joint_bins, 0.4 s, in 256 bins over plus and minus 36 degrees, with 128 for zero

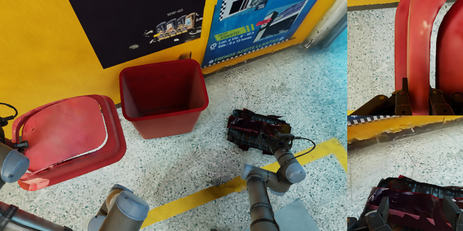R joints -99 -100 -125 10 107 -10, 598 -453 245, 81 17 -56, 18 -98 -3, 70. L joints -18 -71 -76 -111 88 42, 238 586 553, 11 19 -98, 50 -86 -11, 20. Camera 139 -19 1381, 38 6 -92, 16 -99 0

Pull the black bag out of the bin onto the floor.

109 150 147 81 189 91 205 128 128 128 128 128 128 0
